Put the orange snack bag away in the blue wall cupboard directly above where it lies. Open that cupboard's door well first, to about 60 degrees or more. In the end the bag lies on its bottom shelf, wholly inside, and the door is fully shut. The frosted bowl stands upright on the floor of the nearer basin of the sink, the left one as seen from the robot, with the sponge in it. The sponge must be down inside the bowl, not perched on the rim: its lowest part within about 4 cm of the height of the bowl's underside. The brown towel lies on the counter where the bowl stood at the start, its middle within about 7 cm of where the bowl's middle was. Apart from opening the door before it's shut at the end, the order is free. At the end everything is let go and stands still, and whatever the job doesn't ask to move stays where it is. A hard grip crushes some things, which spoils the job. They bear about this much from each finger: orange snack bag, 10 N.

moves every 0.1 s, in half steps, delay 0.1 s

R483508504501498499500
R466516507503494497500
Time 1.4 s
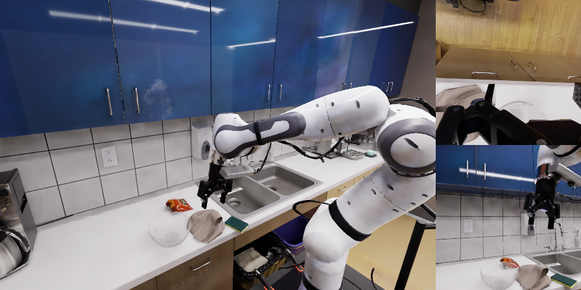C518 R491619419485598487428480434087e597530363

R429532516507486495490
R394544525511480494490
R363556535515474492484
R345566540517470491492
R335572545518468489485
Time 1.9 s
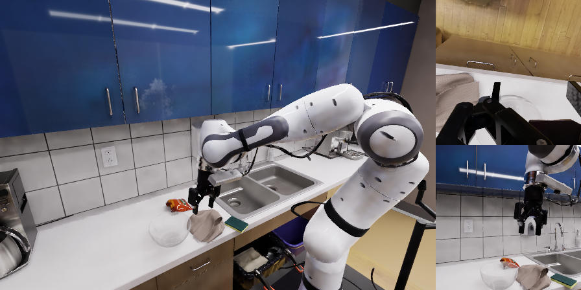C518 R477627422488599494435487425069e585528372

R331576546518468489491
R332580548519468491484
R332582548522468493490
R346584544524468495490
R359586539522466496500
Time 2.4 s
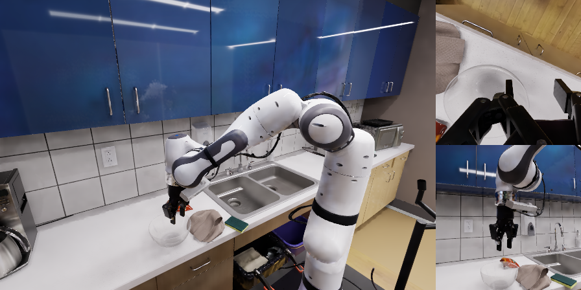C518 R451642430494600507453503412050e560530390

R385580534521470498500
R407572531520472499500
R432554527516480501500
R450538525514484502500
R466518520510492501500
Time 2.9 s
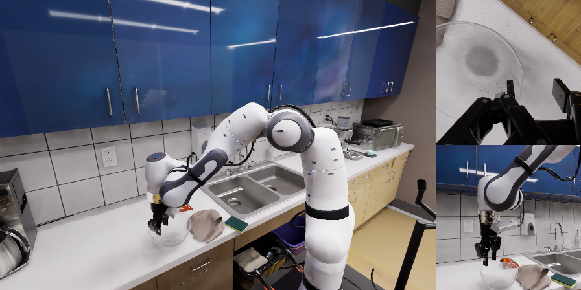C518 R436657434494598517471514405048e545537400

R477504517509496502500
R482494514506498503500
R485492511
R488492510
R488492510
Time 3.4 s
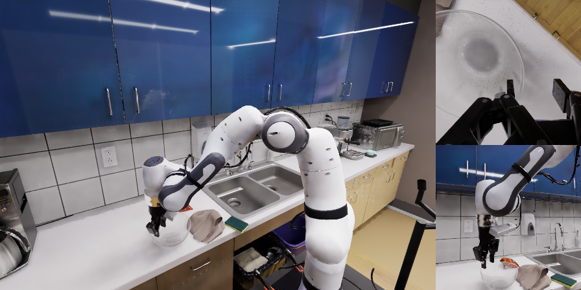C518 R435657434493598518472515405048e543539401

R489494509
R493498505
R497502503
hold
hold
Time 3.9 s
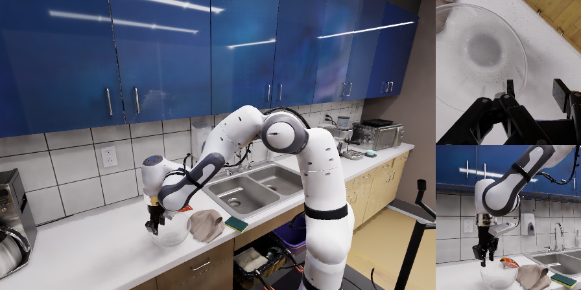C518 R434656435493598519472517405048e542539401

hold
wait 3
R496518504
R493540507
R489570515
R487592518
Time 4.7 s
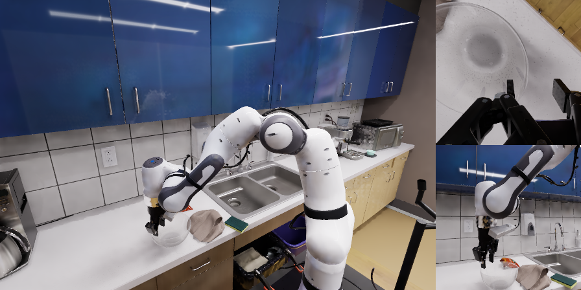C518 R433660436492598520472517406048e540541403

R487594518
R487586515
R486566512
R488548510
R490526508
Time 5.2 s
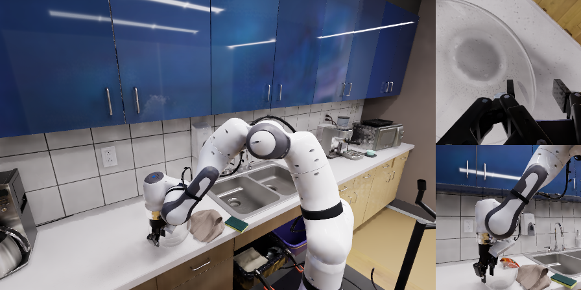C518 R432676439493598519472516405048e534547407

R493510505
R496500502500502500460
R497496500500502500460
R500496500500500500460
R503498500500500500464
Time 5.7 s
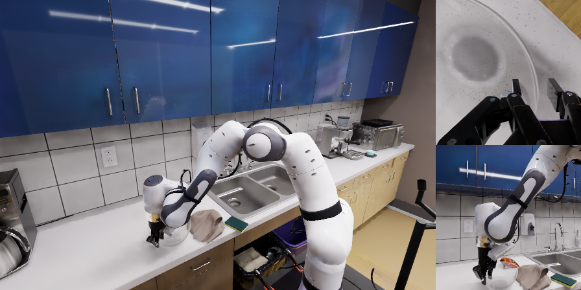C518 R431677440492598519472516405026e532548408

R503500500501500499474
R503500500501500499484
R504500498500500500493
hold
R504500501
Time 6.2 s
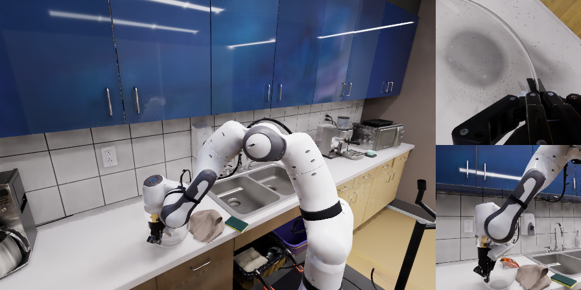C518 R431677440492598519472517406004e532548408

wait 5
R503478500
R501458501
R499422518
R500390533
R506382544
R514386547
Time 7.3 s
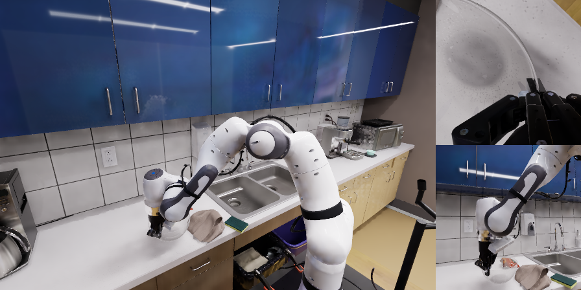C518 R430667445491597521470518406004e535545407

R511422529496498496497
R510456509496496496497
R504482493494496495497
R499494486493496496497
R499496486493496496497
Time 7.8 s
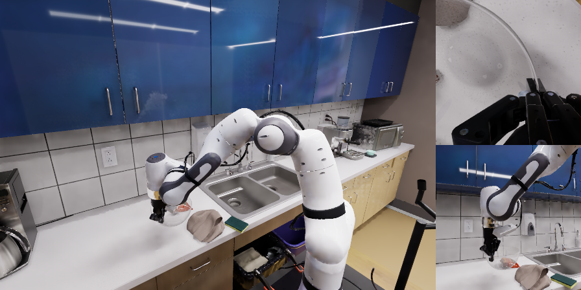C518 R432658450492597522470519406004e540542406

R497496489494496497497
R498494493
R497494497
R497496500
hold
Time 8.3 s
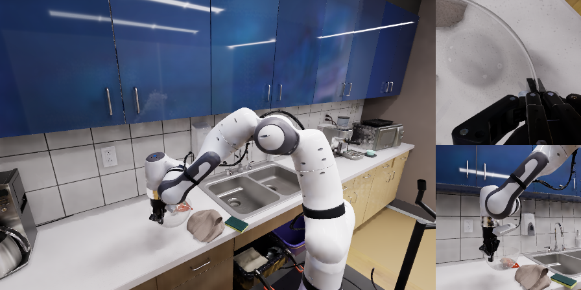C518 R432657448493598519472517405004e540542406

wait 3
R508490515
R516478530
R538458562
R558442588
R583440608
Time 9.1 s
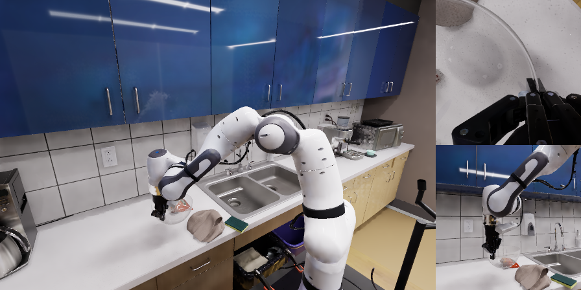C518 R435654456493598519472516405004e543541407

R599444617
R614464615
R624480610
R629498604
R627506602
